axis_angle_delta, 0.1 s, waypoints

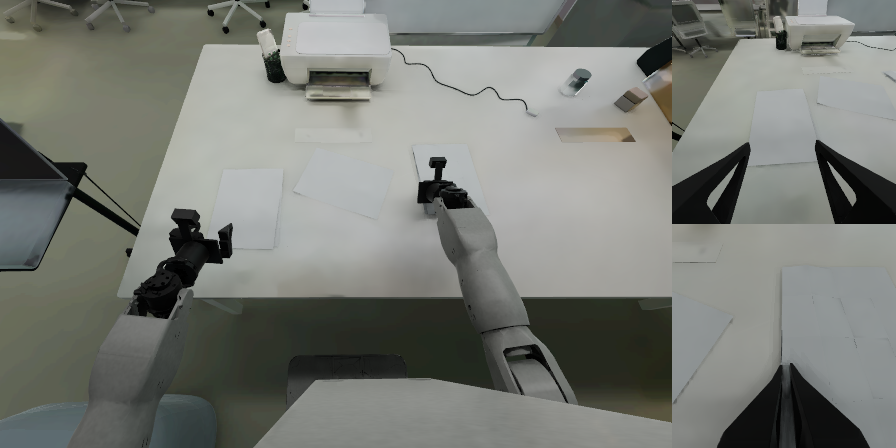R 677 -250 29, 71 2 -70, 3 -100 0, 9. L 459 350 181, 88 -8 -47, -9 -100 0, 79. Base. Head 0 63. Camera 164 60 787, 45 -1 -89, -1 -100 1

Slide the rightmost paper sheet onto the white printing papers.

right position: 0.0 0.1 -0.5; rotation: 0.43 0.41 -0.81 1.0; gripper: 0.0
left position: 0.0 0.1 -0.1; rotation: 0.60 0.68 0.41 0.8; gripper: 8.0
base: 0.0 0.0 0.0
